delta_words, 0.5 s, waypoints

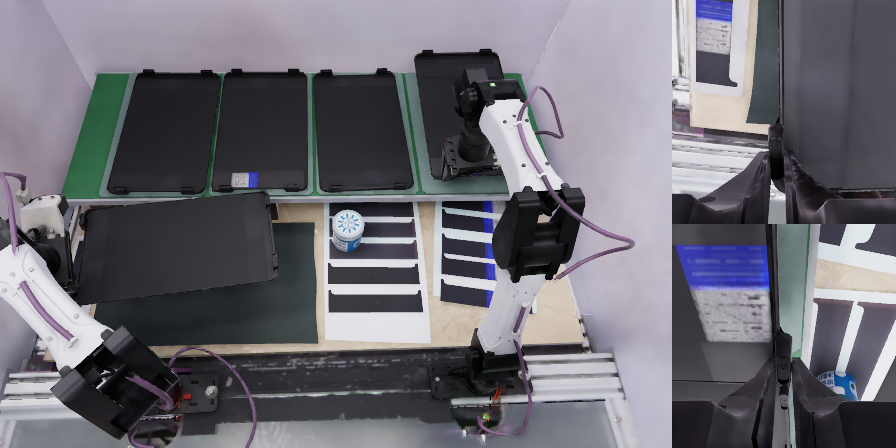R 265 804 584, 15 98 11, 4 10 -99, 10. L -439 779 316, -7 91 40, 99 0 17, 10. Camera 963, 3 87 50, 100 -3 0

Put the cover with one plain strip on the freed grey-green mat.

R left 1 down 36 tipnear 4 tipleft 2 close 10 L left 3 down 86 away 8 tipaway 5 cw 8 close 10
